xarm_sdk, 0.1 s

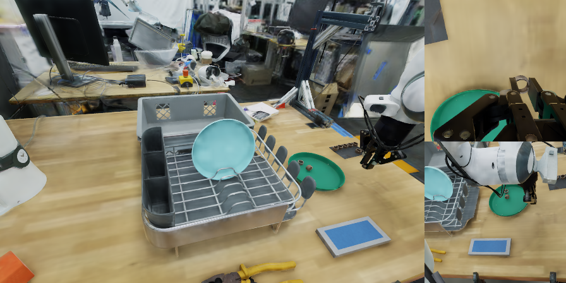R 487 -53 81, 3 -1 -100, -100 0 -3, 18. Camera 125 539 480, 79 -20 -58, -21 -98 5
arm.set_servo_cartesian([486.8, -53.1, 81.0, -178.1, -0.8, -90.2])
arm.set_gripper_position(177)

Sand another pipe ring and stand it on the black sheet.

arm.set_servo_cartesian([522.1, -75.8, 79.2, -179.8, 0.0, -88.5])
arm.set_gripper_position(0)
